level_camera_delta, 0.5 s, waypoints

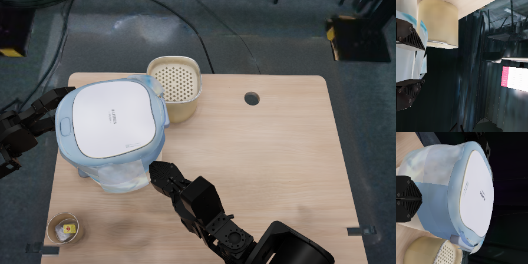R -44 674 217, -61 45 65, 73 0 68, 0. L -229 666 375, 81 -2 58, -7 -100 6, 47. Camera 855, 6 91 41, 100 -7 0

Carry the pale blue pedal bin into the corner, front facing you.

R482491514 L514502488500499501499
